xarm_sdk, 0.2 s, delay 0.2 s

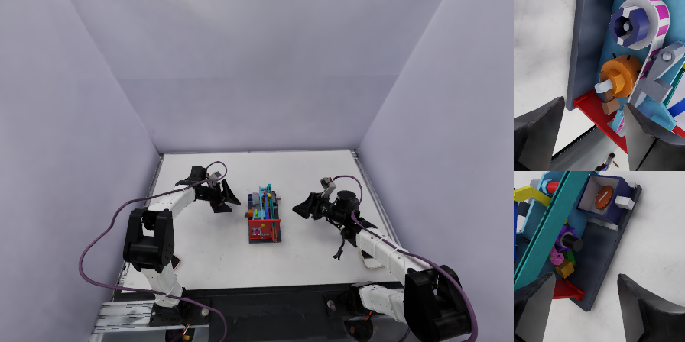R 323 -147 149, 65 65 -38, 37 -72 -59, 60. L 367 128 106, 19 -71 -67, 16 -65 74, 59. Camera -55 41 878, 62 -2 -79, -4 -100 0
right.set_servo_cartesian([322.6, -147.3, 148.6, -122.9, -45.2, -20.3])
right.set_gripper_position(540)
left.set_servo_cartesian([366.5, 127.8, 106.1, 132.2, -0.6, 14.8])
left.set_gripper_position(532)

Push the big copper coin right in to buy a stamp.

finish()
